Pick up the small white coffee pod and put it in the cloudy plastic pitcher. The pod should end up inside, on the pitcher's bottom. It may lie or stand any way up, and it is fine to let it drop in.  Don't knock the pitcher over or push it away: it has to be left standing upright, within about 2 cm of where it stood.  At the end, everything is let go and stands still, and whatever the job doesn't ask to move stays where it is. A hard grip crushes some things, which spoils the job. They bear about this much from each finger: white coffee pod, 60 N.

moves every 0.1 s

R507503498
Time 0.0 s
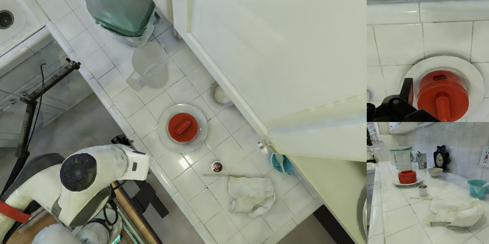C584 R462698243514599506444503582087e384613142

R513506496501501499500
R532515491502501498500
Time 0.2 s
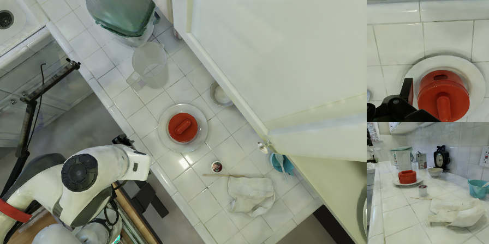C584 R463698243514599506444503583087e384613143

R550523486503502497500
R566531481503502496500
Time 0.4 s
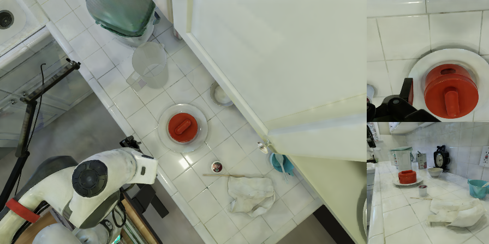C584 R470702241516598509446502584087e385612145

R574536478503502495500
R577538478502501495500
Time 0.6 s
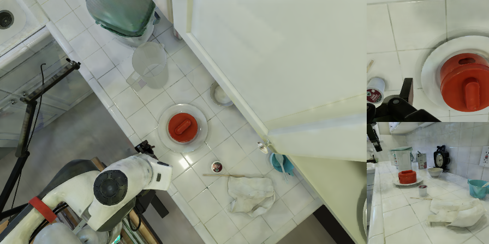C584 R481707237519598511447501585087e388610148

R578538478502501495500
R578537479503501495500
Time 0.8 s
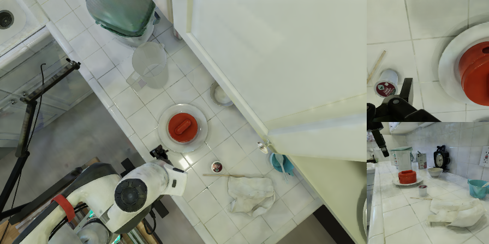C584 R493712234522597512448501586087e394608153

R578537479503501495500
R578537480503501495500
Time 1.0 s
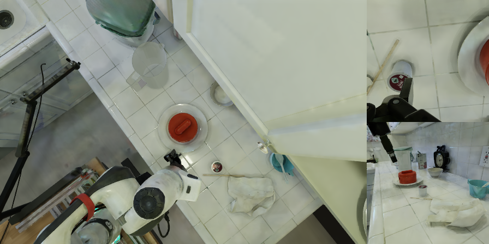C584 R503718230525596515450500586087e401606157

R577536481502501495500
R570532485501501496500
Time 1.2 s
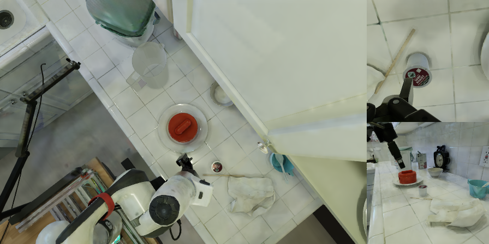C584 R513723227528595516451500587087e409606161

R564529489501501497500
R548522495
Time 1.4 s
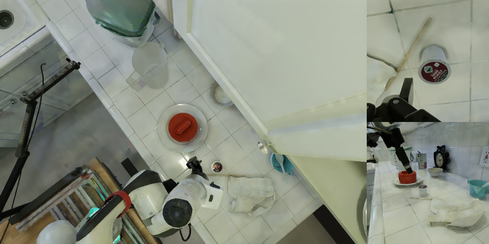C584 R521727224529594516452500588087e417606165

R536517499
R523509502
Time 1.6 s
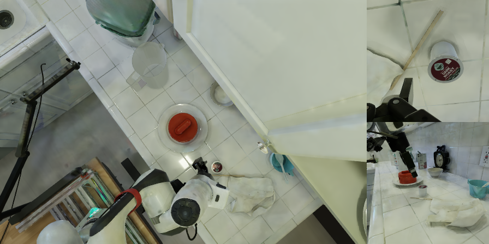C584 R526731224530594516452500588087e422606168

R514503503
R510498502
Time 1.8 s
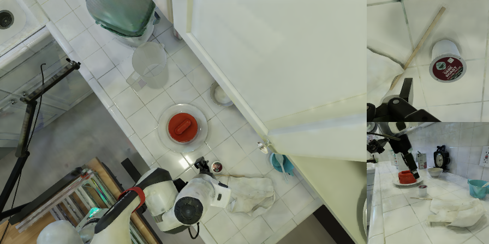C584 R527731224529594516452500588087e424607169

R507497501
R507496501
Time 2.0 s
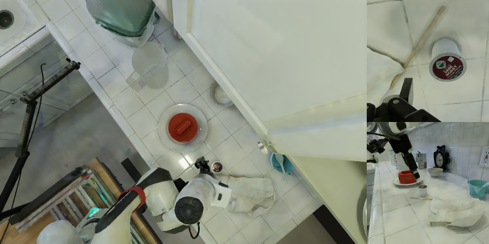C584 R527731224530594516452500588087e424607169

R506497500
R505498500
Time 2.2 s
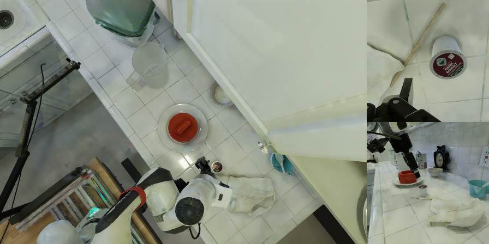C584 R528731224530594516452500588087e424607169

R504499500
R502501500
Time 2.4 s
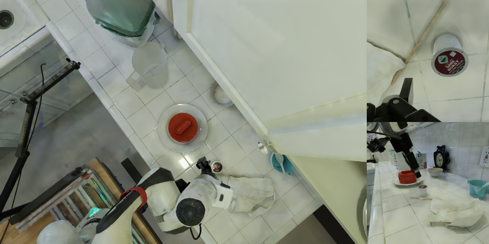C584 R529730224530594517452500587087e424607169

hold
hold
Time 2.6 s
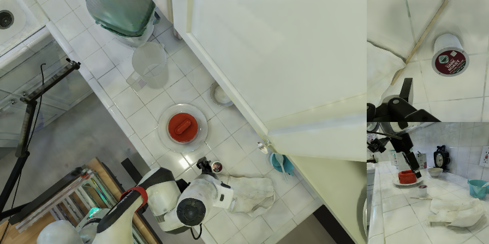C584 R529731224530594516451500587087e425607169

hold
hold
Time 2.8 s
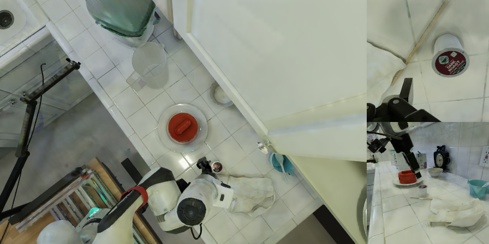C584 R529731224530594516451500587087e425607169

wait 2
R501505502
R503511503
R507525505
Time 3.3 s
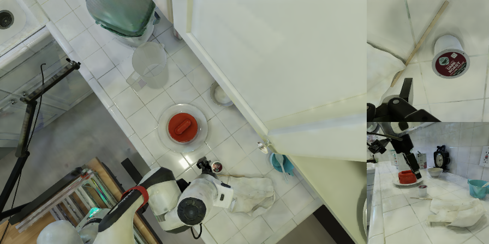C584 R529732224530594516452500587087e426607170

R511536508
R513542509
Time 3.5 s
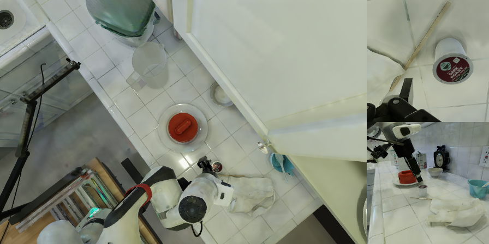C584 R530737225530594516452500588087e430608172

R515544510
R514538510
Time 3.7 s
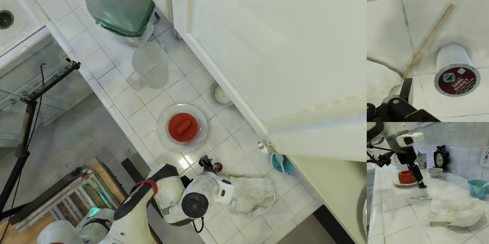C584 R532743225530594516452500588087e436610175

R512531510
R509521509500500499485
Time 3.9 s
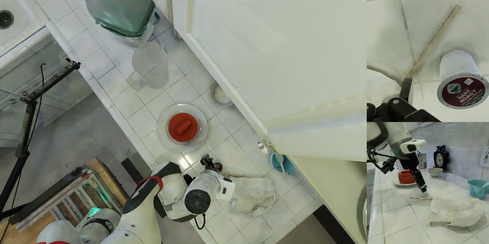C584 R533747226529594516452500588087e440612177

R506513508501499499485
R503505507501500499460
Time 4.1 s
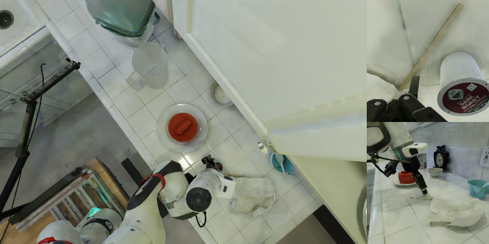C584 R535750227530594516452501587073e443613179

R501499505501500499460
R500497504501500499460
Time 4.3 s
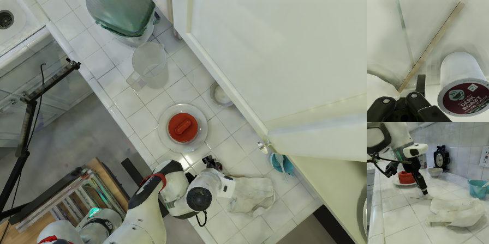C584 R535751227530594516452501587064e443614180

R499497504501500500460
R498497503501500500460
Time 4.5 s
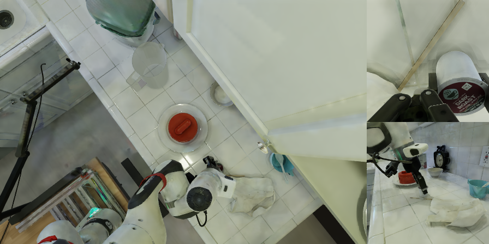C584 R535750227530594516452500588043e443614180

R498498503500500500460
R497498503500500500460
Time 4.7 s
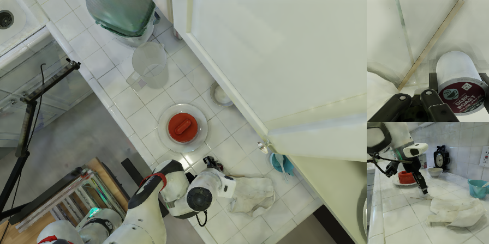C584 R535750227530594516452500588043e443614180

R497498503500500500460
R498498502
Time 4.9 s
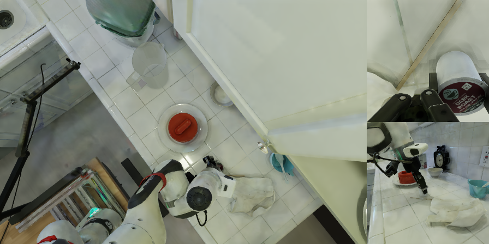C584 R535750227530594516451500587043e443614180

R498498501
R499498500
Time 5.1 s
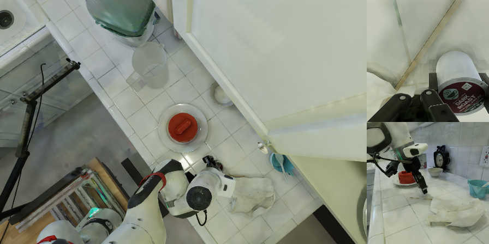C584 R535750228530594516451500587043e443614180

R499498500
R499498500
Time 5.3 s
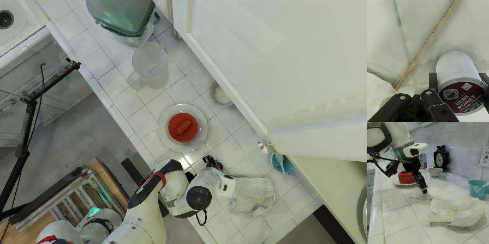C584 R535750228530594516451500587043e443614180

R499498500
R499498499
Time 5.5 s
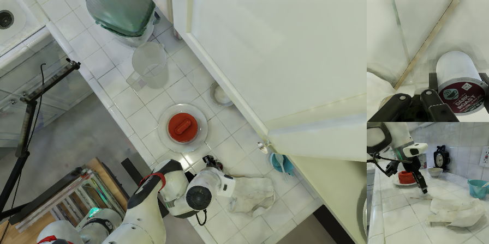C584 R535750228530594516452500588043e443613180

R499499499
R499500498
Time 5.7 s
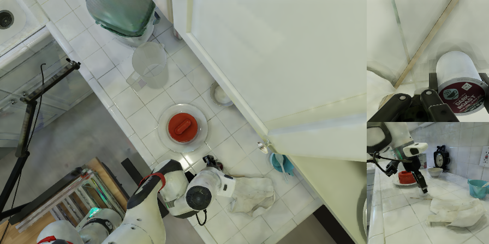C584 R535750228530594516452500588043e443613180

R499500498
R498500498
R498500498
R498501498
R498501498
R498501498
R499500499
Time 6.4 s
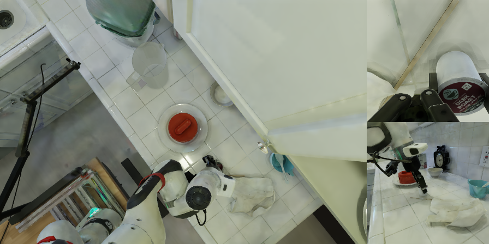C584 R535750228530594516452500588043e443613179

hold
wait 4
R498497503
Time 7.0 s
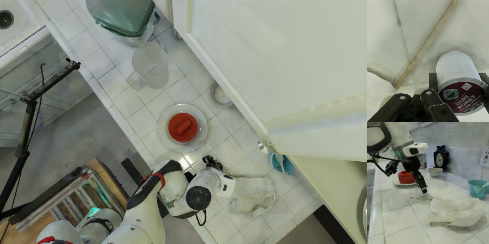C584 R535750228530594516452500588043e442613179

R495493506
R488482515
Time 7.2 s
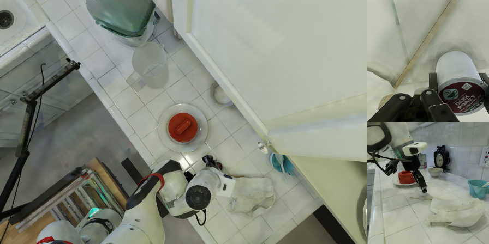C584 R534749228530594516452501587043e442613179

R482472523
R474460535
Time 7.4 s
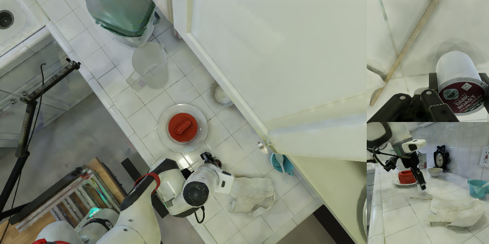C584 R532745232530594516451501587043e438612179

R467451543
R463446549
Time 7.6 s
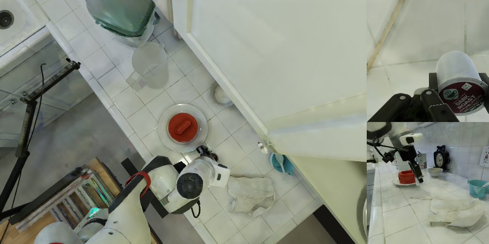C584 R527738239530594516451501587043e433609176

R461445551
R462446554
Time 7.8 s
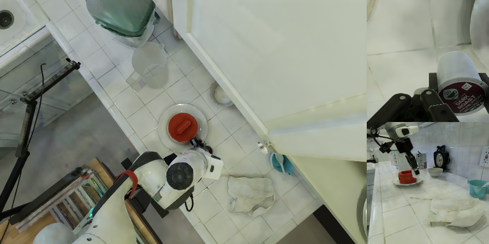C584 R520730247530594516451501587043e427608174

R463448557
R465451560
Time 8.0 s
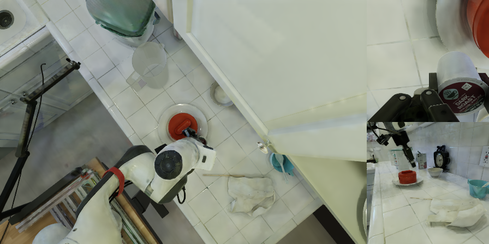C584 R516724252530594516452500587043e423607172

R465454562
R466457565
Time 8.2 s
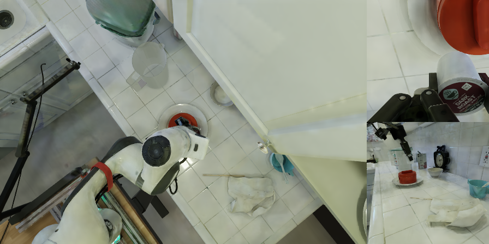C584 R508715263530594516452500588043e419606171

R465459567
R465461569
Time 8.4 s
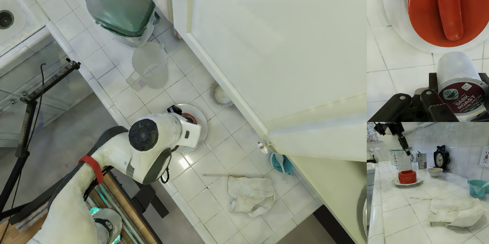C584 R502708272531594516452501588043e418606171

R465463571
R464467574
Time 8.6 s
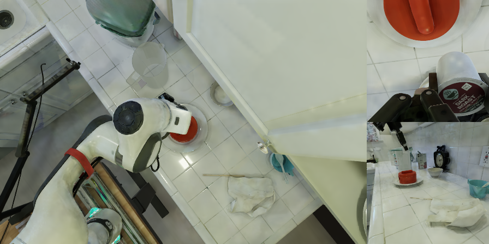C584 R496701280531594516452501588043e417606172

R464471577
R464478581
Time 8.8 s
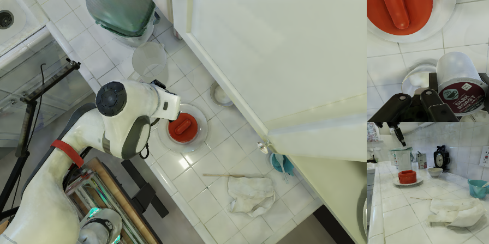C584 R490695289532593516452501588043e417607175

R463483584
R463493586
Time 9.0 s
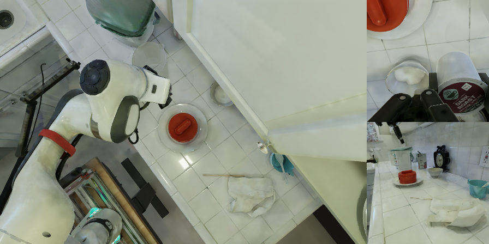C584 R483691299532593516452501588043e419607179

R462500588
R466516580
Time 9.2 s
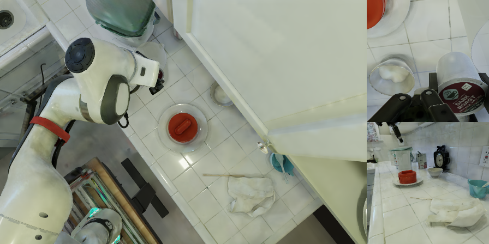C584 R479690307533593516452502588043e420609183

R470529573500499503490
R479538557500499503490
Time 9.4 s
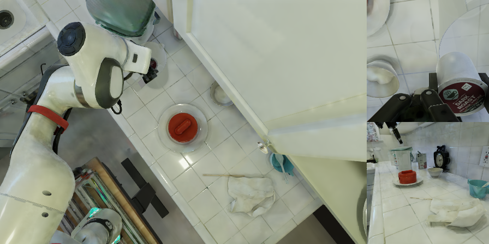C584 R473693317533593516452502588043e423611191

R485542545500499503490
R491535533500499503490
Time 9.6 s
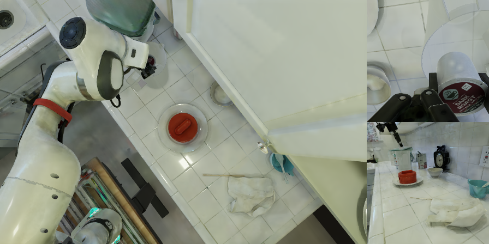C584 R471698321532593515452503588043e425614196

R493527527501499503490
R495516523502498503490
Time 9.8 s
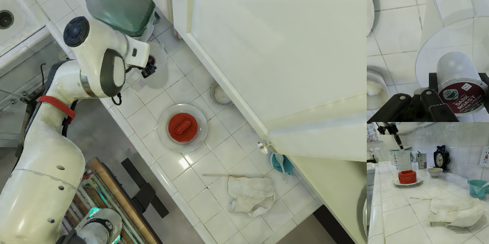C584 R471702322532594514453503588043e426615198

R495510521502498502490
R495507519503498502490
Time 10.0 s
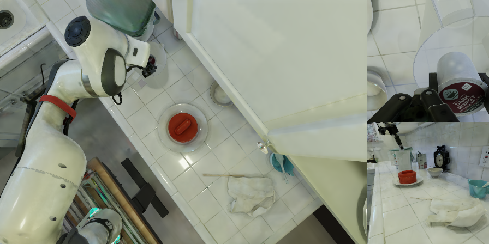C584 R471702323532594514453503588043e427615198

R494507519502498502490
R494507518502498502490
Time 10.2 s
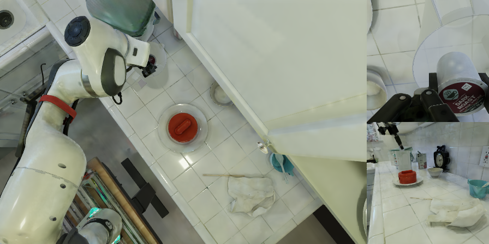C584 R471702323532594514453503588043e427615199

R494508518502498502490
R495508516502498502490
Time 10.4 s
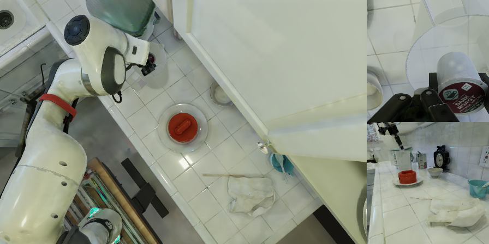C584 R470702325532594515452502588043e427616200

R497506511
R499503506
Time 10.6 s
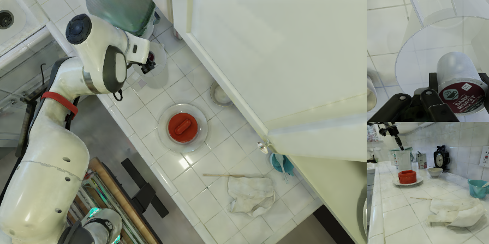C584 R470704327531594516451501587043e428617201

R500500502
R500498500
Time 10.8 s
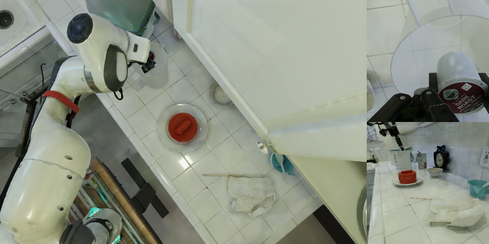C584 R470704328530594516451500587043e428617202

R499498498
R499499497
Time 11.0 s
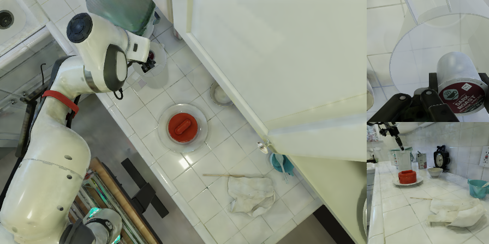C584 R470704328530594517451500587043e428617202

R500499497
R500499497
R500499497
R500499497
R500499497
R500499497
R499499497
R499499497
R499500497
R499500497
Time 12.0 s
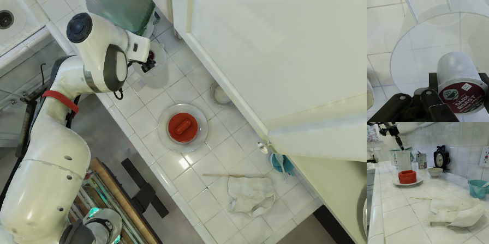C584 R470703328530594517451500587043e428617201

R499501497
R499501497
R499501498
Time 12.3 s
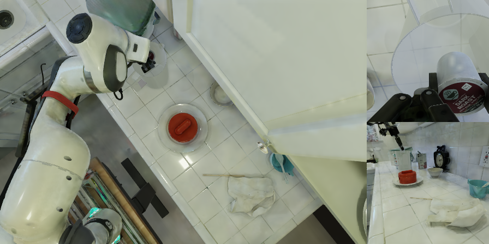C584 R470704327531594517451500587043e428617201

hold
hold
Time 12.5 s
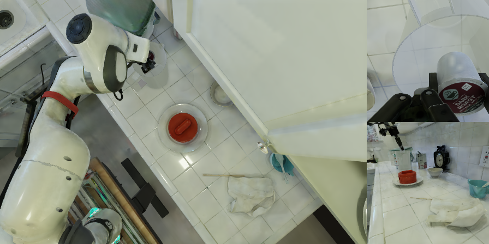C584 R470704327531594517451501587043e428617201

hold
hold
R500501500500501501524
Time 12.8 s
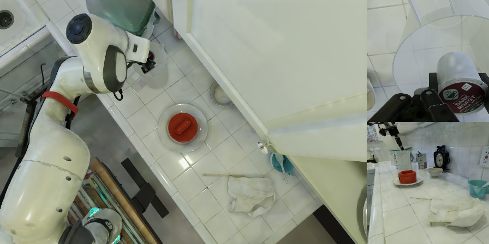C584 R470704327531594517451501587043e428617201

R500502500500501501524
R498496498500500500529
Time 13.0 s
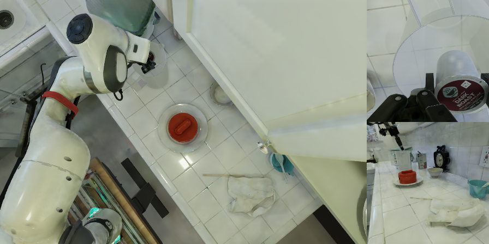C584 R470704327530594517451500587053e428617201

R495489497500500500523
R486477490500500500528
